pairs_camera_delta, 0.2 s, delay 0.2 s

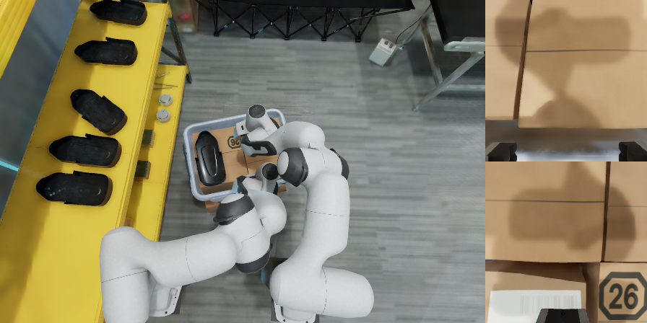R 54 -129 1354, -2 27 96, -98 20 -7, 0. L 95 75 1328, -5 12 99, 98 -20 8, 70. Camera 1120, 0 -33 -94

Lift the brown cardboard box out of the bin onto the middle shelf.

R: position x=-1 y=+15 z=+28 rotation rx=-1.5 ry=+0.1 rz=-0.1 | L: position x=+0 y=+9 z=+25 rotation rx=-0.4 ry=+0.2 rz=+0.1 grip=+1
